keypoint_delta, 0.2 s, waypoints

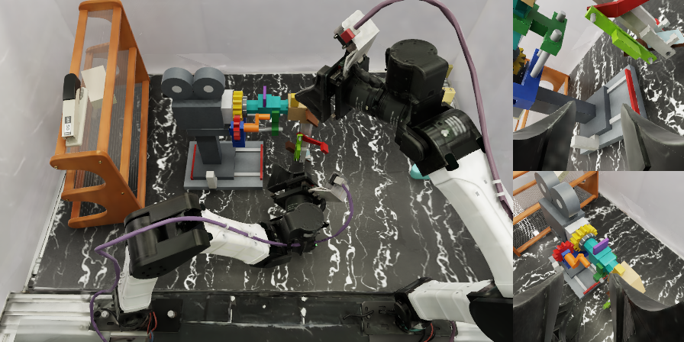R 77 504 480, -72 18 67, 68 0 73, 46. L 37 767 461, 1 4 100, 59 80 -4, 43. Camera 921, -3 85 52, 100 4 0

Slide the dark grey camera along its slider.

R500500500497500497503500504 L490511485514498498483516499
